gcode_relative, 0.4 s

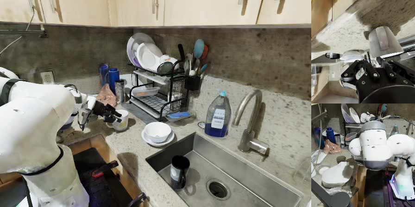R 374 298 95, 75 -35 -57, 53 83 18, 42. Camera -6 -405 554, 62 66 -42, 73 -68 3

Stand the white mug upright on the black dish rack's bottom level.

G91 G1 X-0.3 Y-0.1 Z-1.2 A0.2 B0.2 C-0.2 S29.8
